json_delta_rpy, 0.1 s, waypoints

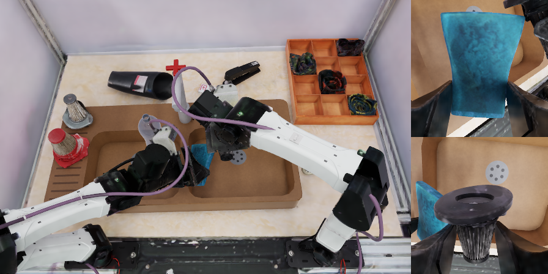R 245 -43 198, 51 7 -86, 11 -99 -1, 46. L 196 34 138, 59 -60 -53, -26 -77 58, 60. Camera -167 -31 964, 49 4 -87, 0 -100 -5

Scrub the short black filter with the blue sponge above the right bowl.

{"right": {"position": {"x": -0.1, "y": -0.1, "z": 0.0}, "rotation": {"roll": 0.1, "pitch": 0.3, "yaw": 0.6}, "grip": 0.01}, "left": {"position": {"x": 3.4, "y": -6.7, "z": 4.3}, "rotation": {"roll": -0.5, "pitch": -0.7, "yaw": -1.2}, "grip": 0.23}}
